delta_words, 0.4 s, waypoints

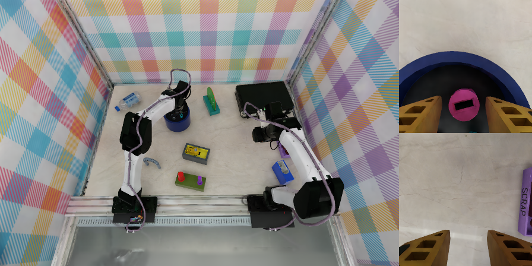R 270 798 442, -4 93 37, 99 -1 13, 35. L -132 875 658, -12 87 47, 97 0 25, 42. Camera 967, -1 87 50, 100 1 0

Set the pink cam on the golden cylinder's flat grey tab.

R right 0 tipaway 0 open 9 L down 1 tipaway 0 close 42
